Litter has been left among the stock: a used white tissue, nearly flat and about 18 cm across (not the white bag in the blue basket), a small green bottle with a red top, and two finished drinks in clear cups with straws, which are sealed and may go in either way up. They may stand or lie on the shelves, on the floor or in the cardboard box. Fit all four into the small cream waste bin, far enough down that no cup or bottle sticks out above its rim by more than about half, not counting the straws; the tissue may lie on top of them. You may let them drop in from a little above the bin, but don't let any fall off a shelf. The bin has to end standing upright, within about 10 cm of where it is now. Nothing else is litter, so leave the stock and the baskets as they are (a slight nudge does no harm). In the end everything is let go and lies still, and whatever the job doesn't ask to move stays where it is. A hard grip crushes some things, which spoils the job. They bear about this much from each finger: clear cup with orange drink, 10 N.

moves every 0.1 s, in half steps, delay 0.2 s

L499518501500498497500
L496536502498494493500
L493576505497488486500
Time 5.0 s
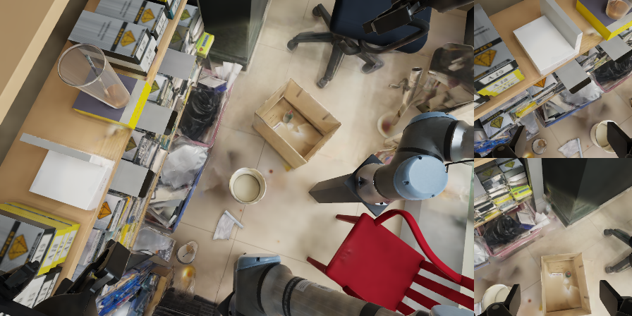C578 R574601348468588536575500566087 L439602227469588536575499566088

L489610509495482479500
L492654512491476475500
L496688516489472471500
L505712518486472471500
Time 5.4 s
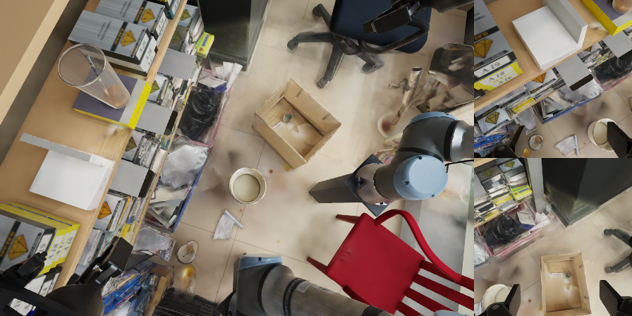C578 R574601348468588536575500566087 L438611228473591533571495570088

L514726521483472474500
L522732523481474477500
L531736523481474480500
L536736523480476484500
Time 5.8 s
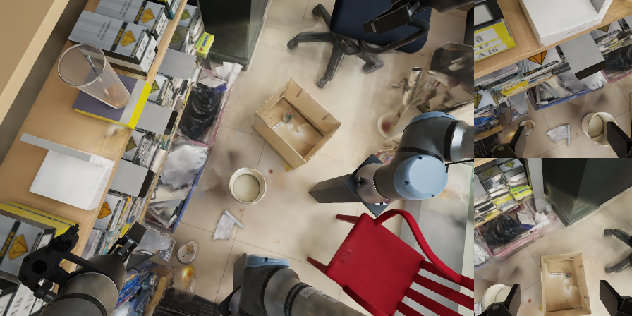C578 R574601348468588536575500566087 L439637230481595525561492579088

L542736522480478487500
L547734519478478491500
L550734519479480494500
L554732518479480497500
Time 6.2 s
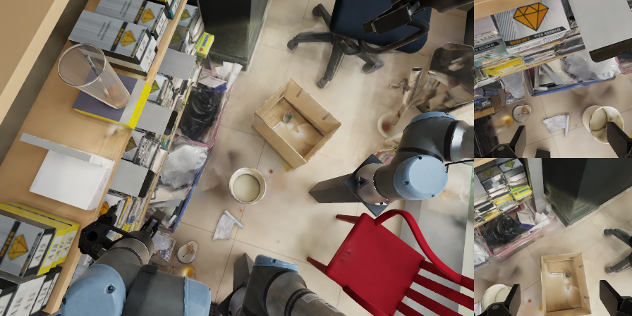C578 R574601348468588536575500566087 L443665233486598515553495585088

L556732516479480499500
L559732513480480504500
L558730511480480506500
L558730508481480509500
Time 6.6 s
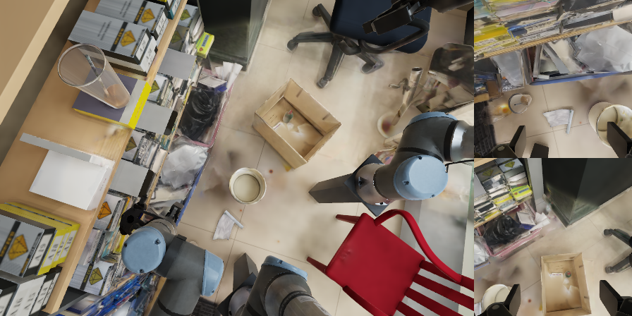C578 R574601348468588536575500566087 L448690235486599506546501589088

L558730505482478511500
L557730501482478513500
L557732498482476516500
L555732491484474520500
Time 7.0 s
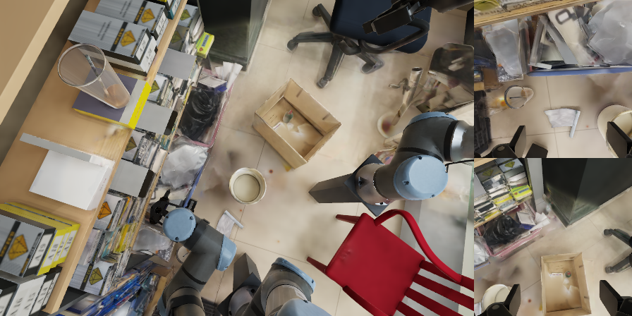C578 R574601348468588536575500566087 L455721237482598495537511592088

L552734488484472523500
L545734481487470529500
L542734476487468532500
L533734465489462536500
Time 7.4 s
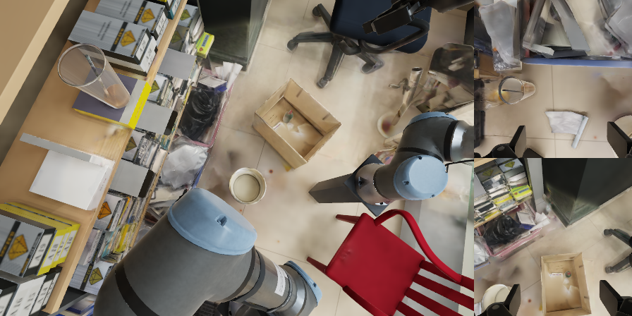C578 R574601348468588536575500566087 L460746236476596487527519594088

L527734457490458540500
L513732441495452547500
L504728430496446551500
L487720411502438557500
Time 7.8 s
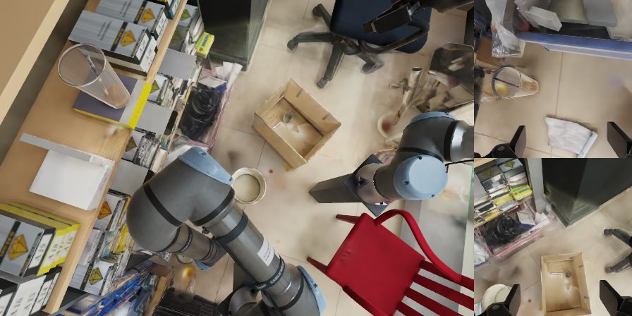C578 R574601348468588536575500566087 L464777232464590476506528596088

L471710396505432562500
L449688379512426566500
L431670365515420569500
L421636364518422566500
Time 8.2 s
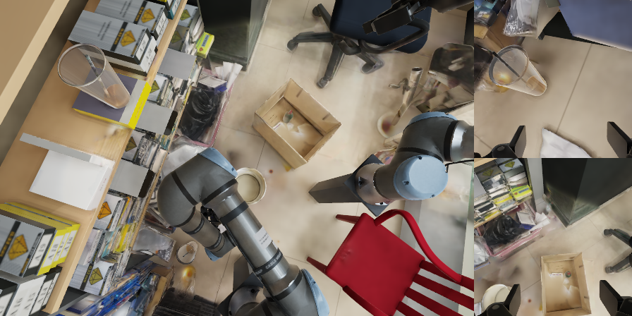C578 R574601348468588536575500566087 L462800224453582467479526594088

L416610367519426562500
L426580388517438549500
L438558408516450539500
L459536438509466525500
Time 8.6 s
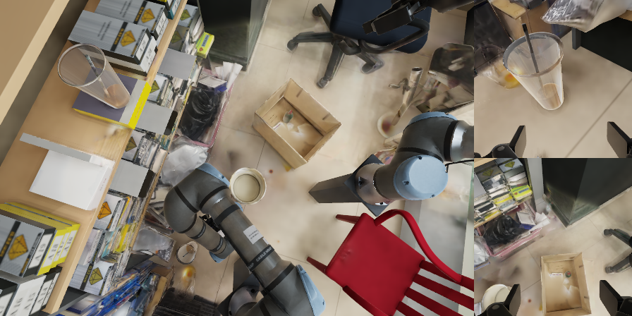C578 R574601348468588536575500566087 L453818208444570456445509583088

L476522461506480517500
L486512479503490508500
L494506489502496504500
L497504494
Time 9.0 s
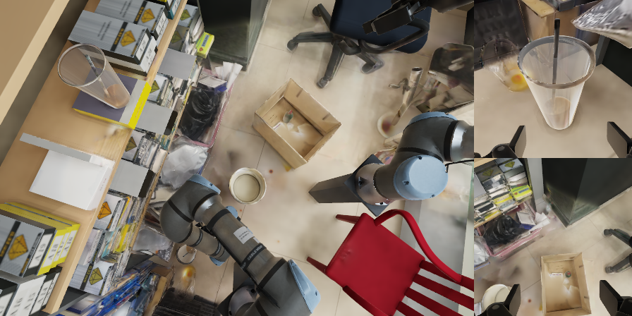C578 R574601348468588536575500566087 L447823200444565450432498573088

hold
hold
hold
hold
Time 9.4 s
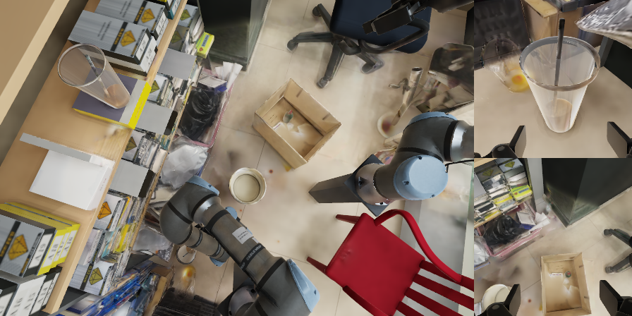C578 R574601348468588536575500566087 L446824199443565449431496572088

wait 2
L491508492497500503500
L481516482493500505500
L463530463489498509500
L447544445483498512500
L438546437482498513500
L435544432482498516500
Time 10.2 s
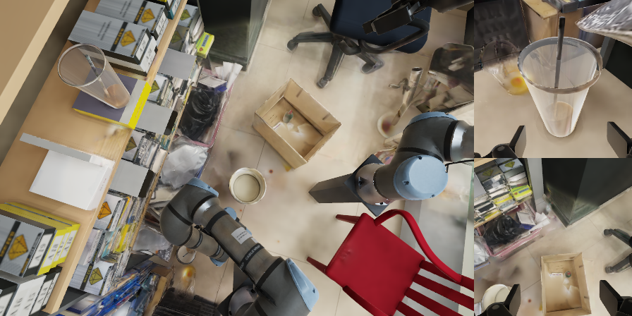C578 R574601348468588536575500566087 L443826196442562447431497572088

L442534439484500515500
L448526444486500512500
L463516460492500509500
L478510474495500506500
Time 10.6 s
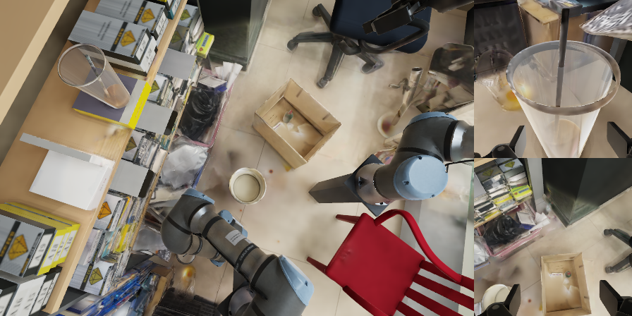C578 R574601348468588536575500566087 L436832188438554443431498572088

L488504486
L495502493
L497500497
hold
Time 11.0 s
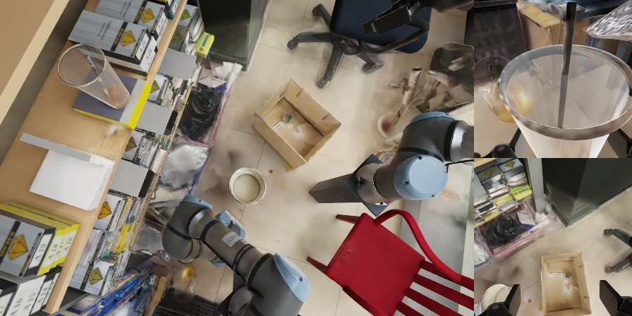C578 R574601348468588536575500566087 L433833185437552442431498573088

hold
hold
hold
L500500500500500500488
